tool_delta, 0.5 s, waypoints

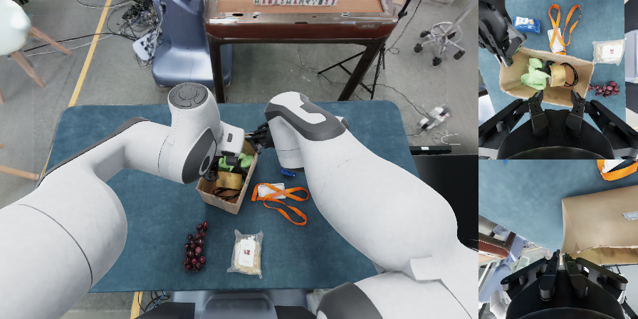R 38 726 386, -63 70 34, -47 0 -88, 6. L -64 678 265, 7 100 -1, -18 0 -98, 60. Camera 880, 0 92 39, 100 0 0

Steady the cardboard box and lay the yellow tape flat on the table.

R500500500500500500494 L512498589508500497524
